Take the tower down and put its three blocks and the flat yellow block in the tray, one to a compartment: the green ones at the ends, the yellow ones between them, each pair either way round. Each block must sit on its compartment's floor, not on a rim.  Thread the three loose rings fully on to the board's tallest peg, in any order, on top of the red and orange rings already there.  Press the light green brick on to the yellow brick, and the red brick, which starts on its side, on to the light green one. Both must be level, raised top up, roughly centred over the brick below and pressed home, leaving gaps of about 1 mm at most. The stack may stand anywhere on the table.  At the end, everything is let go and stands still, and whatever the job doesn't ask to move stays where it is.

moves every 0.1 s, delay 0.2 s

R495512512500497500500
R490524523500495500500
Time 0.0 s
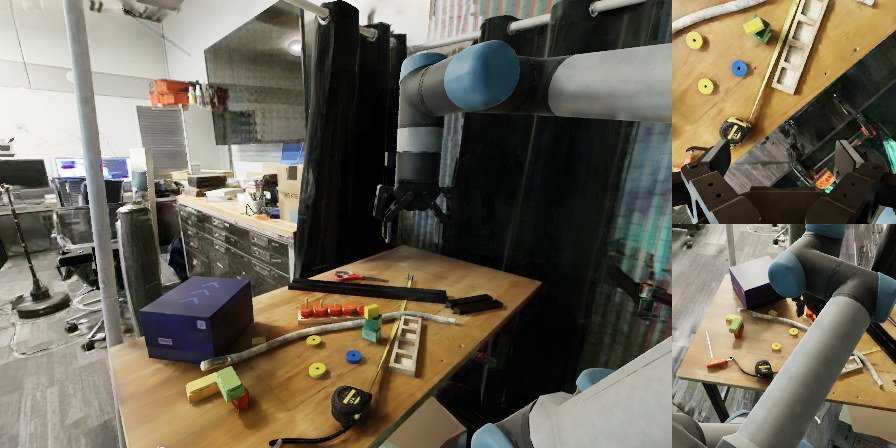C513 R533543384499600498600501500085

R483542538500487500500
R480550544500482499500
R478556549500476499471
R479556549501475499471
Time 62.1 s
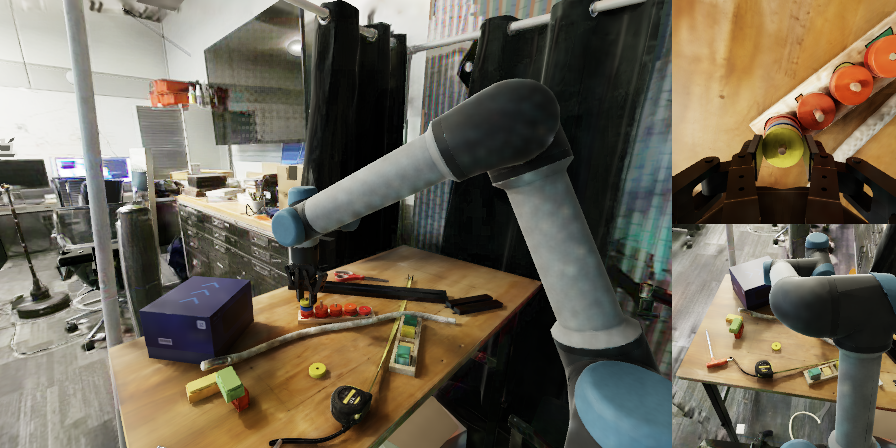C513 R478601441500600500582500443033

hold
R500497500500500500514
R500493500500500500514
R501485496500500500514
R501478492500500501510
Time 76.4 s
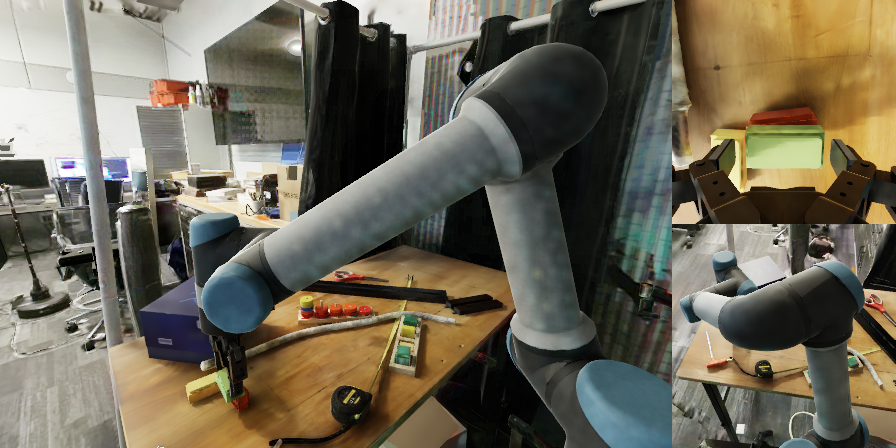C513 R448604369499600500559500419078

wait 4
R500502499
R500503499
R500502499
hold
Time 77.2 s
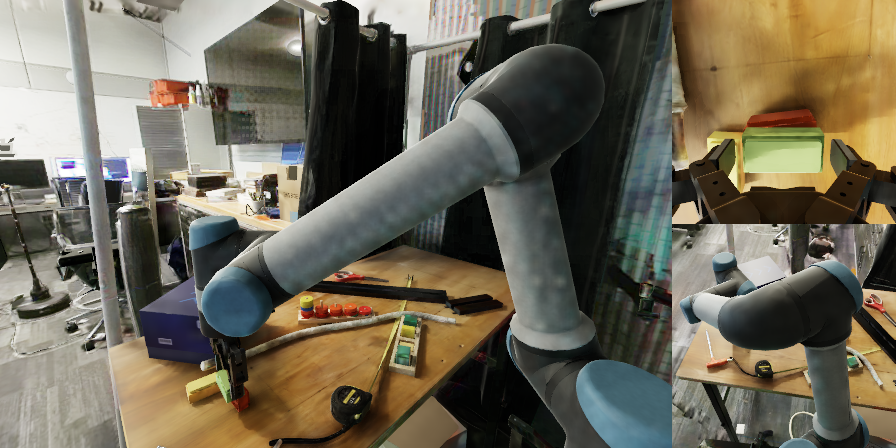C513 R448605369500600500559500419078

R500499500500499500460
R500498500500499500460
R500495500500501500460
R499491500500502500460
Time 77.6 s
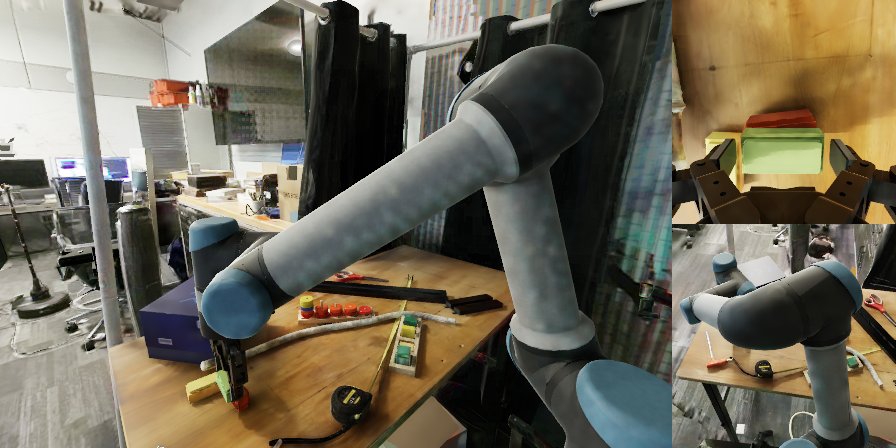C513 R448606369500600500560500420061

R495486501501510503460
R492482502501518506460
R487486503502538513490
R484493504503551517490
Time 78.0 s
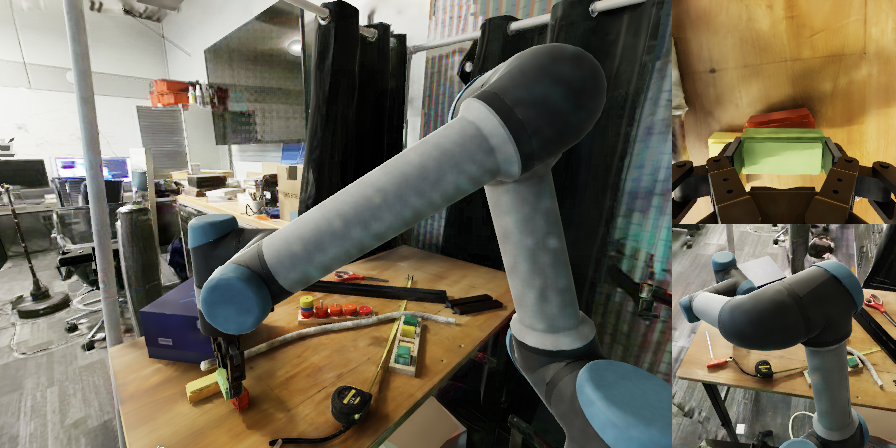C513 R447603369498600501550502413060

R484498505503555518490
R487497505503549515490
R489497504502545514490
R489496504502545514490
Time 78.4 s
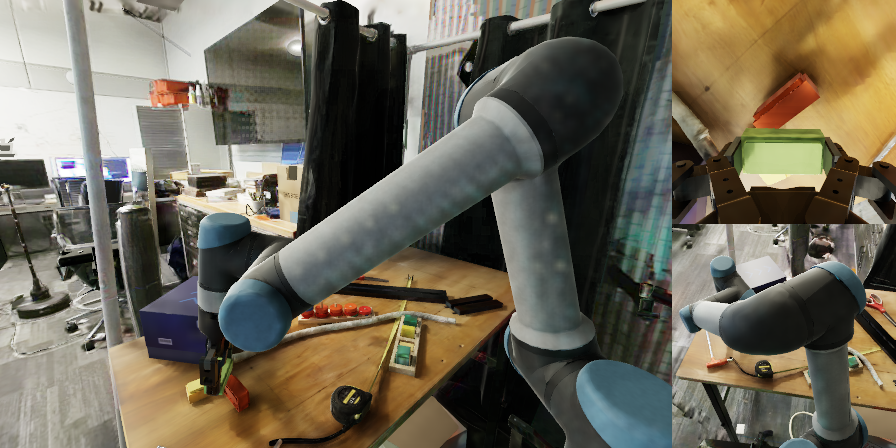C513 R442602371482598511488509401060

R488497504502545515490
R489499504503545515490
R489501504503541513490
R489501504502537511490
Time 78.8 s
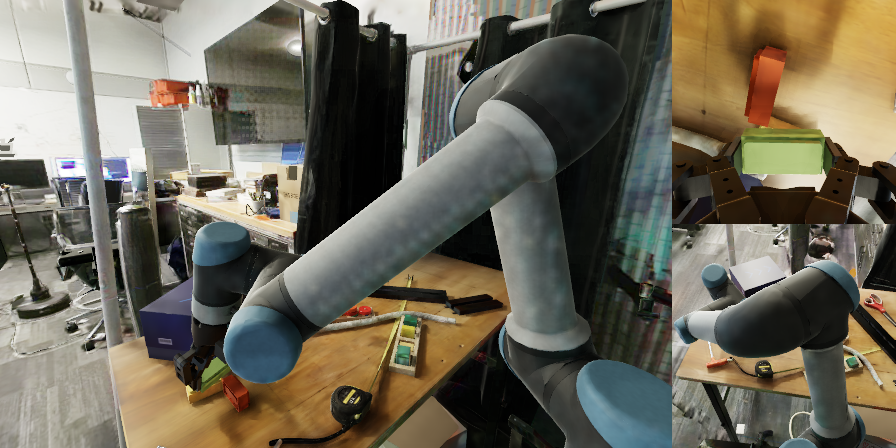C513 R438602372476593527435505425060

R491500503501518505490
R494499501500502501490
R497499501500494499490
R498499501
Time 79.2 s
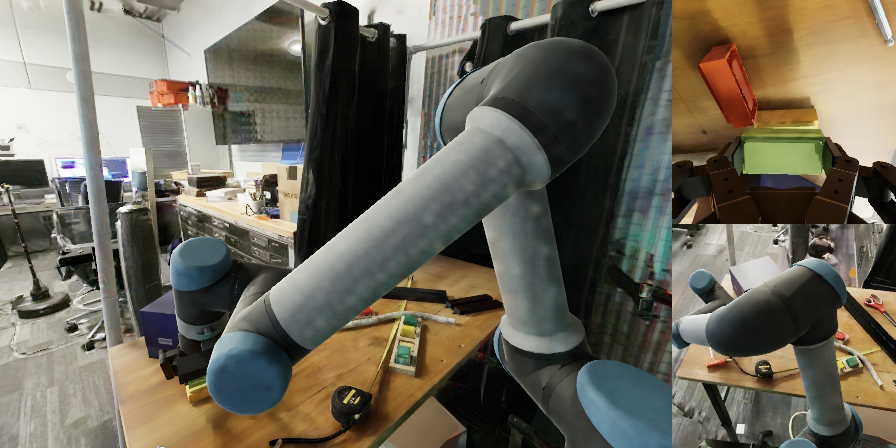C513 R435602373477590536416500446060

R498499501
hold
hold
R499498501
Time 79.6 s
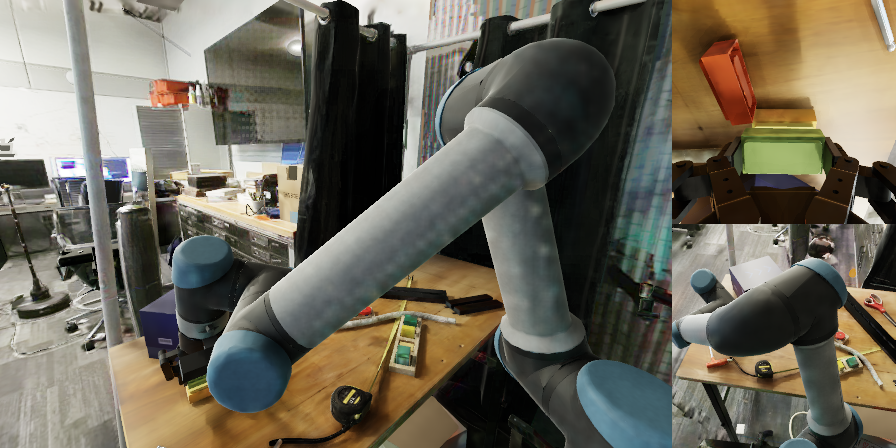C513 R435602373476591535417500444060

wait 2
R498504504
R496509507
R497511506
R498508502
R500505498
R501504496500499499490
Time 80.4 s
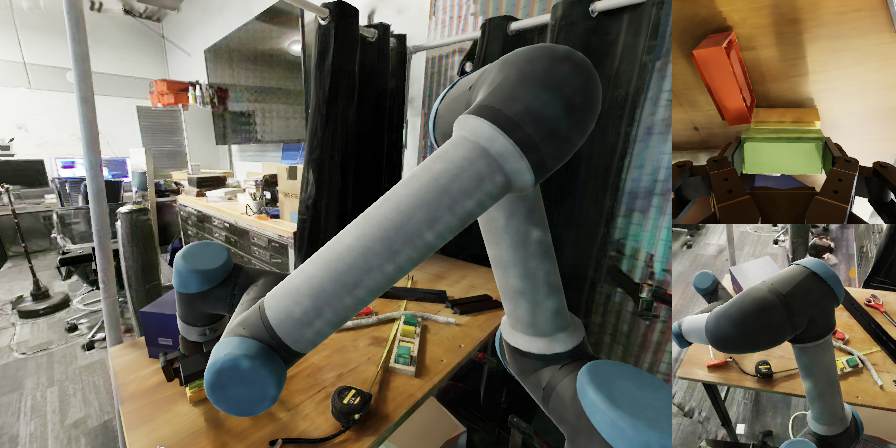C513 R434605375476590536417500444060

R502500495
R503497494500499500490
R504498494
R505500493
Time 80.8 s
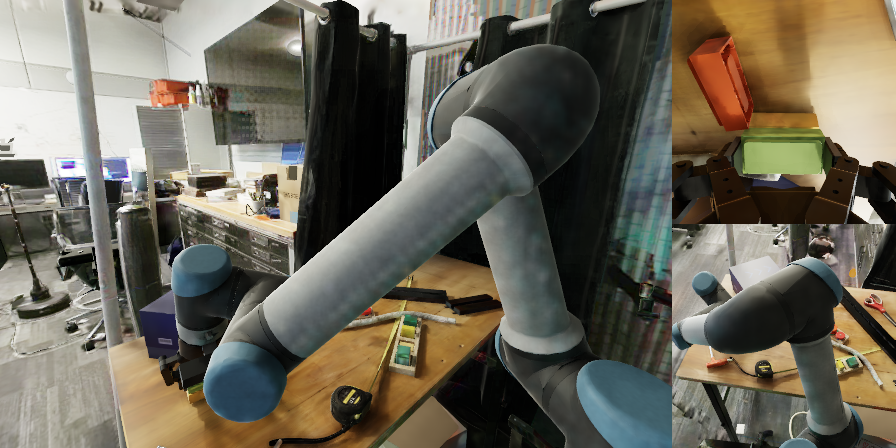C513 R434605374477591535417501444060

R504502495
R503501496
R501500499
R501500501
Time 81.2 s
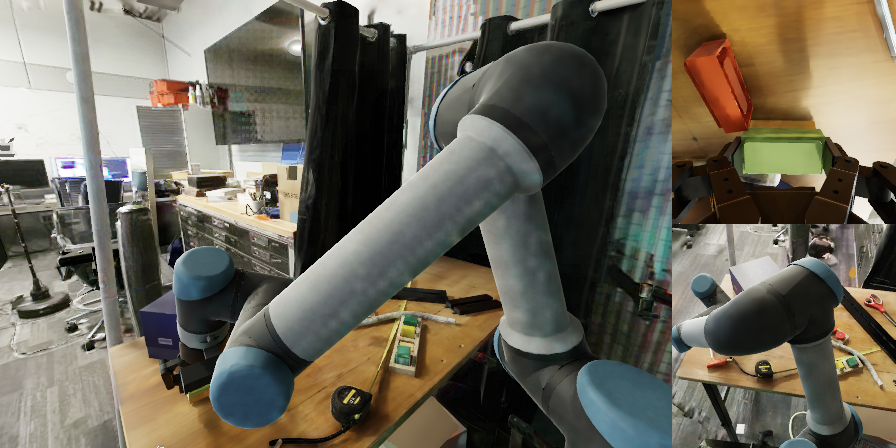C513 R435606372476590535417500444060

hold
hold
hold
hold
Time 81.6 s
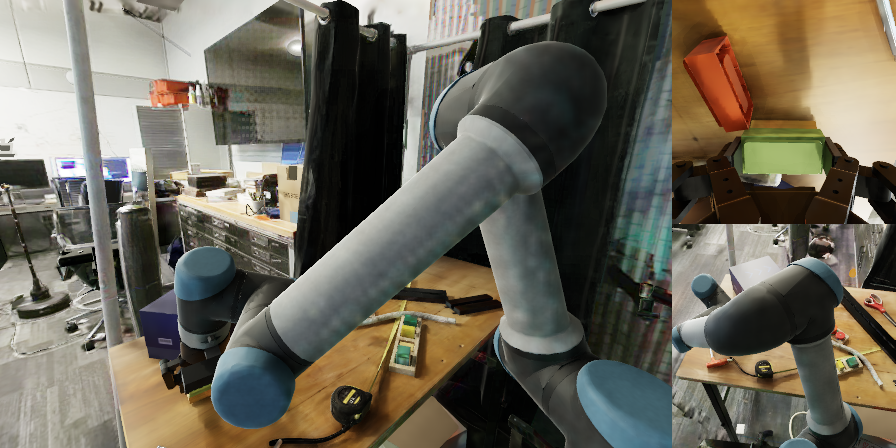C513 R435606373476590535417500444060

R498502503500501500490
R496503507
R495503508
R495501507
R495500505
R495500505
R496500504
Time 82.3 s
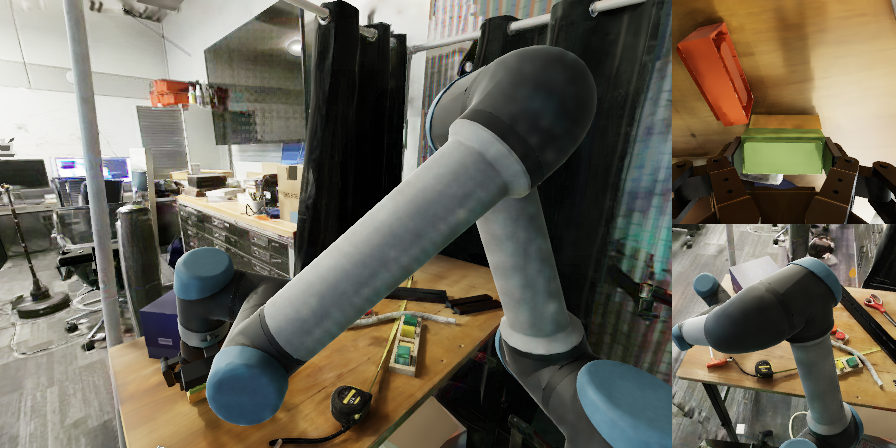C513 R434607376476590536417500444060

R497501503
R498502503499500498490
R498503503498500498490
R497503503495500496490
